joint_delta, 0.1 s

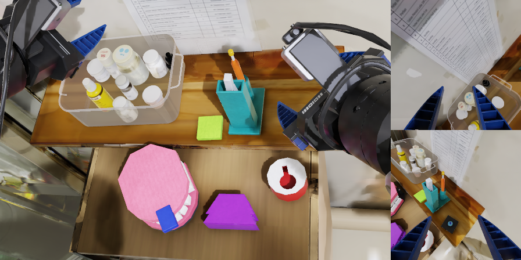R joints -41 -50 -2 -123 114 -85 86, 476 -147 181, 63 49 -60, 70 -70 16, 79. L joints -57 63 -18 -110 -125 -69 -83, 568 177 243, 81 -30 -50, -55 -67 -50, 50. Camera 151 -195 717, 42 31 -85, 14 -95 -28

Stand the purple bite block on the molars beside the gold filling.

R466448567531425524458499 L441528483513558494582499
